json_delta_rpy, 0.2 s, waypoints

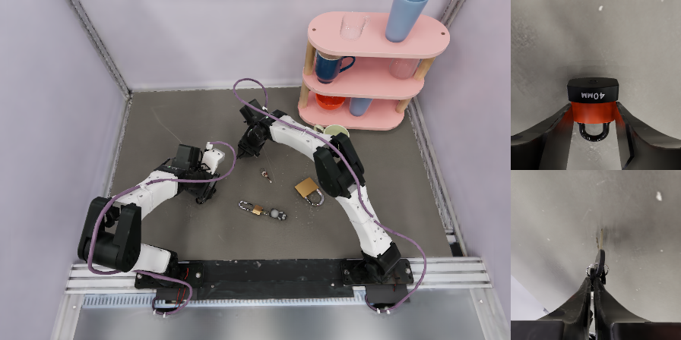R 401 94 54, 25 41 -88, -41 -78 -47, 4. L 266 210 44, 37 -30 -88, -58 -81 3, 42. Camera -171 15 975, 48 3 -88, -1 -100 -4

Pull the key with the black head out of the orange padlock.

{"right": {"position": {"x": -6.7, "y": 0.5, "z": -18.3}, "rotation": {"roll": -3.5, "pitch": 0.1, "yaw": 0.0}, "grip": 0.00}, "left": {"position": {"x": 12.8, "y": 8.4, "z": -8.5}, "rotation": {"roll": 3.0, "pitch": -0.1, "yaw": 0.5}, "grip": 0.00}}
